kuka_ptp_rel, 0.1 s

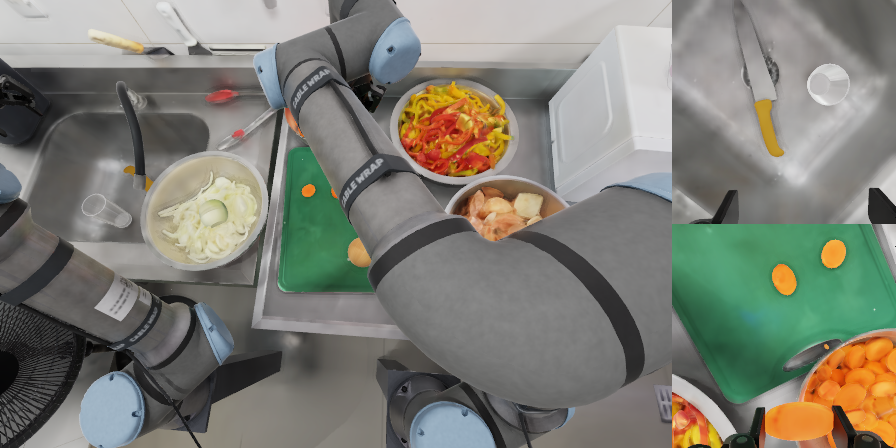R joints -62 -114 -80 -76 90 -129, 635 -88 413, 0 0 -100, 38 92 0, 48. L joints -42 -121 -69 -80 90 -175, 573 712 408, 0 0 -100, -67 74 0, 88. Camera 152 -118 1020, 32 7 -94, 8 -100 -5

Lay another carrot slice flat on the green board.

R: PTP_REL {A1 0.19, A2 0.20, A3 -5.17, A4 4.96, A5 0.00, A6 1.31}
R: GRIP(8.6)
